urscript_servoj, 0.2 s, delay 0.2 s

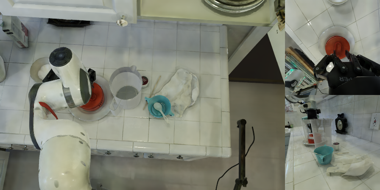R joints 0 6 12 -123 -4 129 135, 541 108 320, -1 -4 -100, 87 -49 1, 46. Camera 229 -123 1378, 27 0 -96, 2 -100 0
servoj([-0.0023, 0.1119, 0.2170, -2.1485, -0.0781, 2.2447, 2.3475])
rq_move(122)

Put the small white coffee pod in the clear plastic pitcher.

servoj([-0.0616, 0.1666, 0.1939, -2.0773, -0.0088, 2.2391, 2.0668])
rq_move(63)
